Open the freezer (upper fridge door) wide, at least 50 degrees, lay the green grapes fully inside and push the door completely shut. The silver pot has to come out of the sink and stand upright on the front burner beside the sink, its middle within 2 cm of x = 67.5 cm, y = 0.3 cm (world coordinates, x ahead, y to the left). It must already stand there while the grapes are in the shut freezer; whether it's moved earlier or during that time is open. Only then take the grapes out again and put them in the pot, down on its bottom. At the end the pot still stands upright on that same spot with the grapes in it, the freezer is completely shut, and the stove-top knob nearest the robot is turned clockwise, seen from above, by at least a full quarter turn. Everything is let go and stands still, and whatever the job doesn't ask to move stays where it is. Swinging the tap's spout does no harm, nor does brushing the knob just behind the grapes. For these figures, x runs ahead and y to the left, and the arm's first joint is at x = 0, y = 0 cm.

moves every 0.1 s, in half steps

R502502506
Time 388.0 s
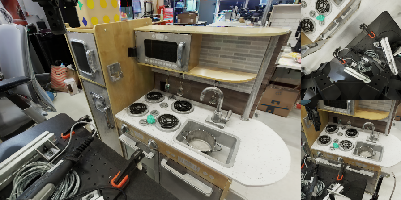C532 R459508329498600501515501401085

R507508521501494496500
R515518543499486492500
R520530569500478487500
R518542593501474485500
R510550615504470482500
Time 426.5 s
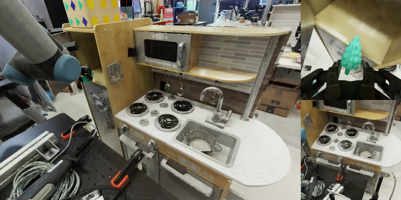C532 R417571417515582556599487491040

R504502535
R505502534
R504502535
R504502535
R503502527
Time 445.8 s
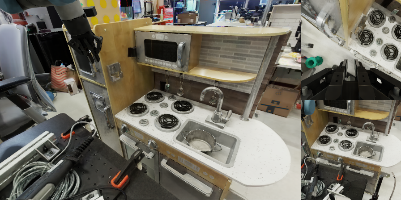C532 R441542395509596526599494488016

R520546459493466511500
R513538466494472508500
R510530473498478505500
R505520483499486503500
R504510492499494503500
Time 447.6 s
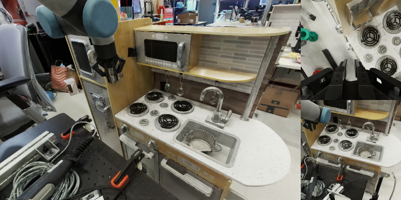C532 R458566394498599517591495540016

R576600524490448489500
R577608520490446491500
R575614516489444491500
R572616511489446493500
R566616507489448493500
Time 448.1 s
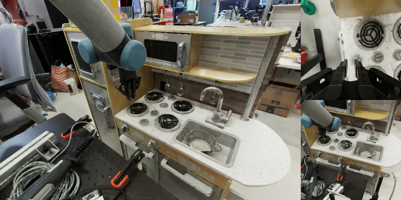C532 R474591397499600508566495575016

R558614501490452495500
R551608499490454497500
R543596496491460499500
R534578495493468498500
R526558495495476498500
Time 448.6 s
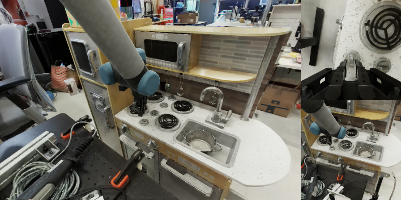C532 R483613396499600501539500592016

R516536499497484499500
R511516500500494500500
R504504501
hold
hold
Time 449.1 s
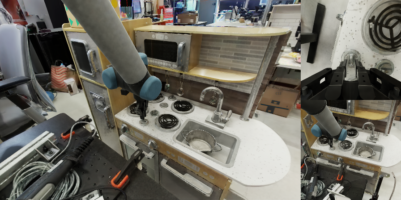C532 R484617396500600500535500594016

hold
R503508501
R503518501
R503522501
R503520501
R503510501
R503504501
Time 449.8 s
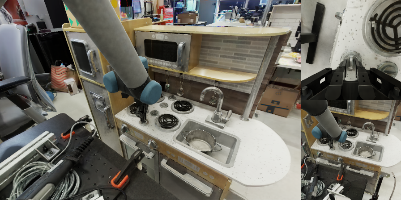C532 R484620396499600500535500594016

R503498501499542498500
R503498501499586498500
R501500502500620500500
R501500502500620500500
R501500502500620500500
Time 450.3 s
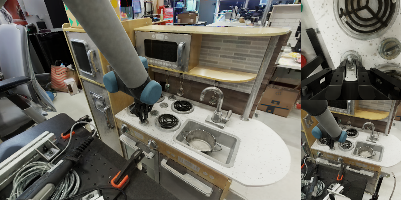C532 R485620396500600500588500548016

R501498502500620500500
R501500502500620500500
R501500502500620500500
R500500500500620500500
R500498500500620500500
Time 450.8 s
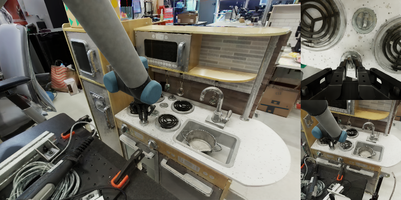C532 R485620396500600500590500456016

R500498500500620500500
R500498500500620500500
R501498502500576500500
R501498502500532500500
R500484500
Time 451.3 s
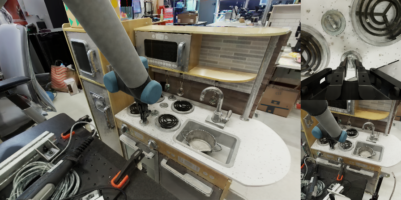C532 R485620396500600500548500412016

R500470500
R500438500500500500514
R501414502500500500514
R500434500500500500514
R500470500
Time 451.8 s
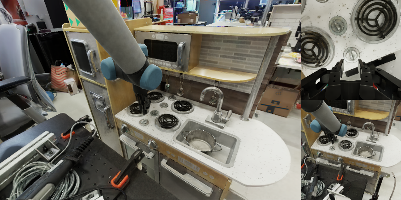C532 R485608396500600500548500412030

hold
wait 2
R517502500502502495500
R568510500506508485500
R635522493510516473500
R695532481515526463500
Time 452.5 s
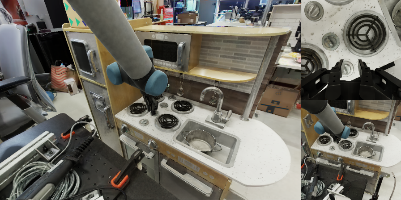C532 R500610396511599504542499409031

R724532462517532456500
R728528444518534454500
R707522430515532457500
R665516432510528463500
R606510451507518477500
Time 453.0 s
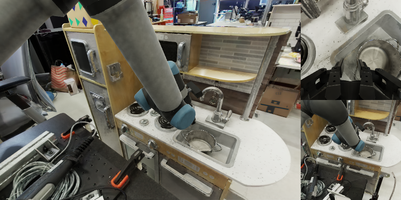C532 R545615383543590508519500402031

R549504477502508489500
R514502493
hold
hold
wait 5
R500512500
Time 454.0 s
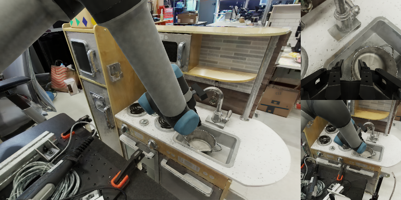C532 R548616381546588508517500401031

R498524501500498500500
R497534499
R497534499500496500500
R499534498
R499532498500494500500
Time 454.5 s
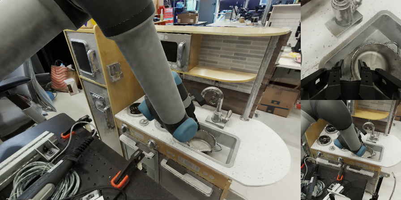C532 R548623381546588509519500402031

R499528498
R499528498
R498530501500498500500
R500528500
R500522500
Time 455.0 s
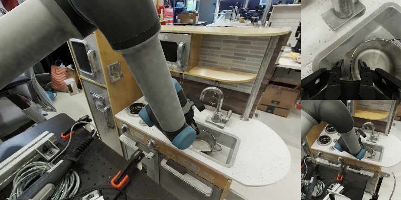C532 R548629381546588510521500402031

R500516500
R500510500
R500504500
R500500500500498500469
R500500500500498500469
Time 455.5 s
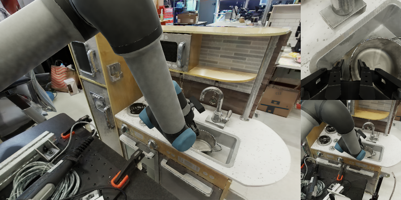C532 R548631381546588510522500402022

R500500500500500500471
R498500501501500502486
R498500501501500502493
R498502501500500500493
R497502499500500500493
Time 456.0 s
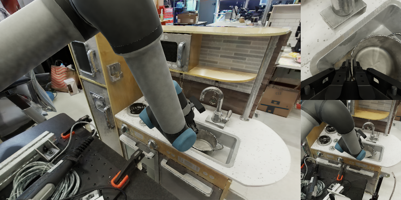C532 R548631381546588510522500402007

hold
hold
hold
hold
R498456501
R501410502
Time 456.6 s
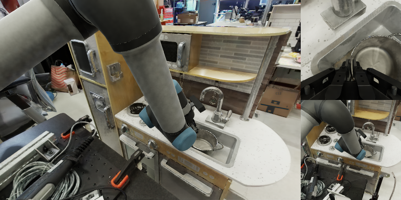C532 R548627381545588510522500402007

R501400502
R501424504
R498450505
R494456506
R485448512
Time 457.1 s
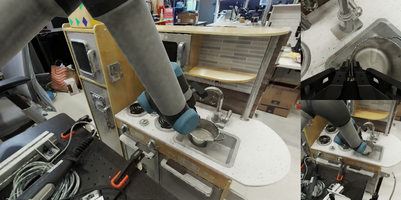C532 R547613381545589510522500402007

R478434516
R484448514
R494474506
R500494500
R500494500
R500496500
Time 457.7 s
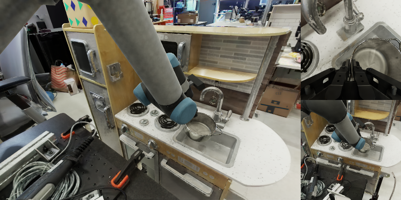C532 R544606383545589510522500402006

hold
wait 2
R483498512497492499494
R440500542495470498494
R380500576488444496494
R334500594485424493494
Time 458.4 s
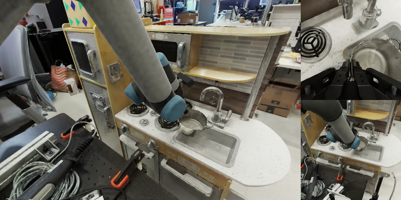C532 R531605392544588516543495410006

R316498592483418489494
R335498574486426490494
R383498547491448493494
R446498521497476497494
R485500505499494498494
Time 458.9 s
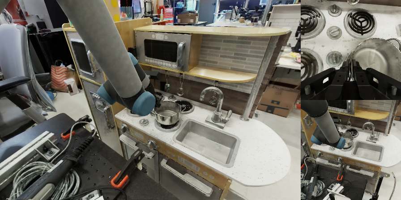C532 R504605404540587527575485436006

hold
hold
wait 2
R501512502
R501524502
R501526502
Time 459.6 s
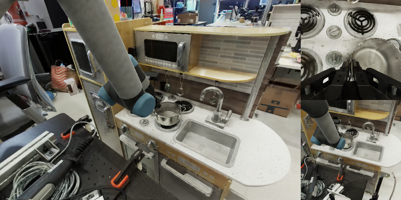C532 R504607404541587527575485436006

R500518500
R500512500
R500510500
R500506500
R500504500500500500520
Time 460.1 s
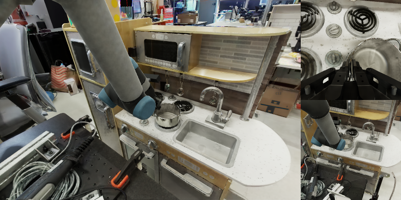C532 R504609404541587527575485436006

R500504500500500500520
R500504500500500500520
R500502500500500500509
hold
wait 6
R500452500
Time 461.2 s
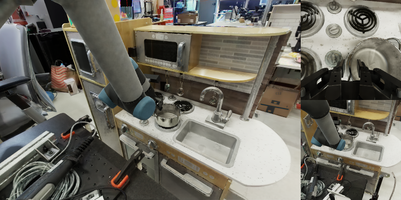C532 R504609404541587527575485436026

R500404500
R500414500
R499462498
hold
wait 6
R464472493501498504500
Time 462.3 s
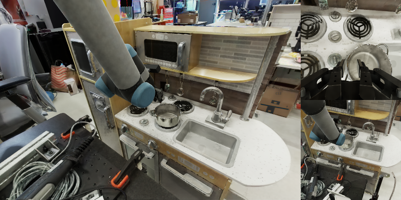C532 R503597404540587527575485436026

R430444488504498505500
R403424483504498505500
R404424485504498505500
R401426484504498505500
R402424485506498504500
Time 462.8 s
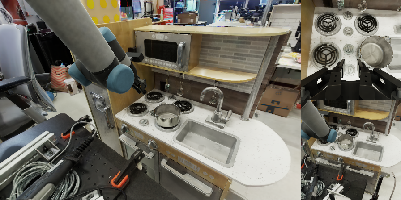C532 R483581400536588530577490437026

R401426484506498504500
R401424484504498505500
R401426484504498505500
R401426484504498505500
R403426483504498505500
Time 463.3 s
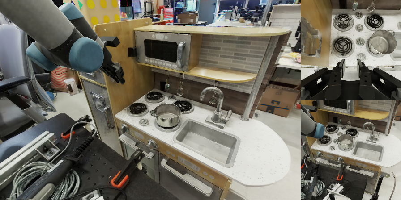C532 R461564396533588534578495438026

R403426483504498505500
R402428492504498505500
R403434500504498505500
R429454510503498503509
R456472513503500501509
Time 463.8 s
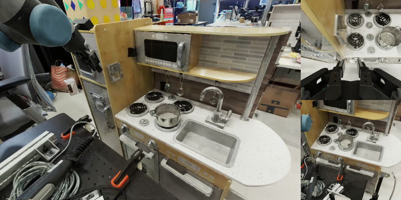C532 R442551395529588537579499439027

R476484517500500500508
R474484517
R475484519
R475484519
R475484519
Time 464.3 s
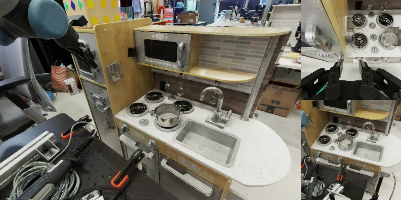C532 R435548399529589536579499439035

R476486521502500499508
R477488525502500499508
R479490526502500499508
R479490526
R479492526
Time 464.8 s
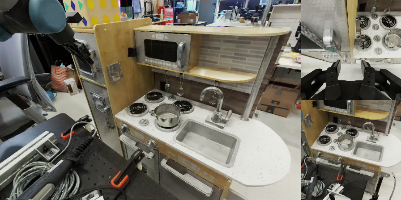C532 R430545404529588537579500439043

R479492526
R484494520
R488494521500500500505
R491496522500500500505
R492498526
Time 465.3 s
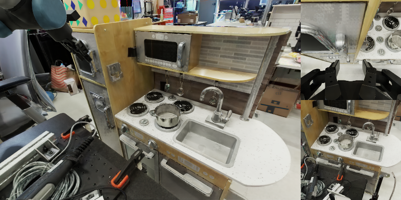C532 R427544408529588537579500439048

R493498523
R495498521
R495498517
R499500515
R503500516
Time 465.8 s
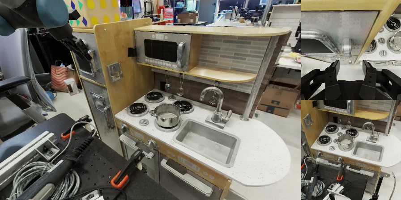C532 R426544412529588537579500439048

R505502515
R505502513
R505502513
R505500513
R504500511
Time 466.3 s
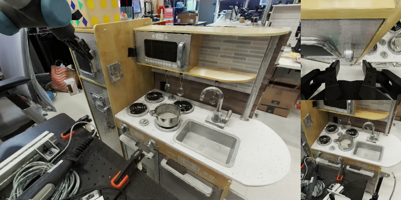C532 R427544414529588537579500439048

R503500509
R503502509
R503502509
R503502508
R503500508
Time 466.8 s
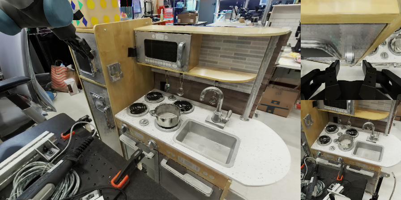C532 R427544415529588537579500439048

R505500507
R505500509
R503500509
R503502509
R503502508
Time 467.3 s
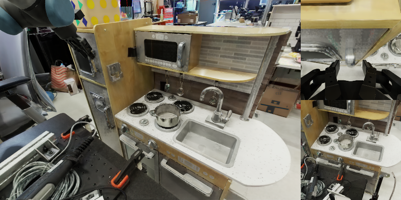C532 R428544417529588537579500439048

R503502508
R503500509
R503500508
R501500504
hold
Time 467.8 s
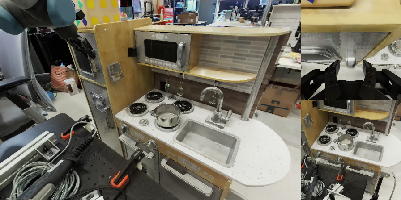C532 R428544417529588537579500439048

hold
R501502502500500500460
R501502502500500500460
R501500502500500500460
R501500502500500500469
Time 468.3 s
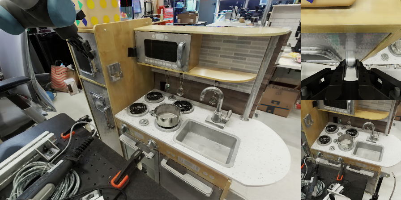C532 R428544418529588537579500439018

R500498500500500500482
R500498500500500500482
R500498500500500500482
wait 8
R491498493500508500490
R483498483500514500490
R477498476500518500490
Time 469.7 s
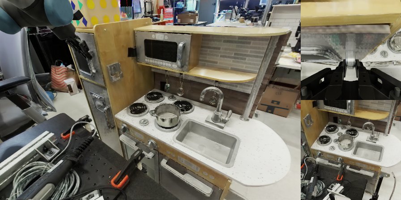C532 R427544416530589535577500436018

R481498481502514499490
R480498484499516498490
R479498482493518498490
R476498481493520498490
R480498484498516501490
